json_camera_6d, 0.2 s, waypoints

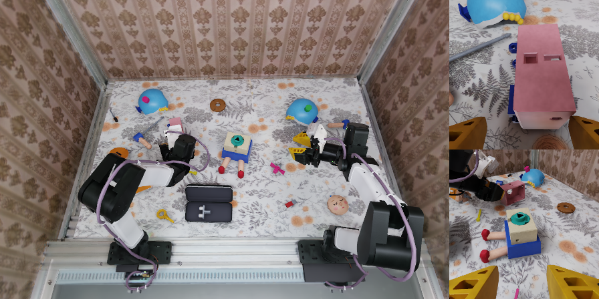R 222 -14 889, -85 -23 47, 44 -79 42, 36. L -181 -23 1047, -22 -45 86, 97 -22 13, 62. Camera 958, -3 -49 -87
{"right": {"position": [0.222, -0.014, 0.889], "rotation": [-0.274, -0.570, -0.775, 0.443, -0.790, 0.424], "gripper": 0.036}, "left": {"position": [-0.181, -0.023, 1.047], "rotation": [-0.133, -0.863, -0.487, 0.965, -0.224, 0.134], "gripper": 0.062}}

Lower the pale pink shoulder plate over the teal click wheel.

{"right": {"position": [0.222, -0.014, 0.889], "rotation": [-0.274, -0.568, -0.776, 0.442, -0.791, 0.423], "gripper": 0.036}, "left": {"position": [-0.175, -0.041, 1.053], "rotation": [-0.141, -0.847, -0.512, 0.972, -0.218, 0.093], "gripper": 0.061}}
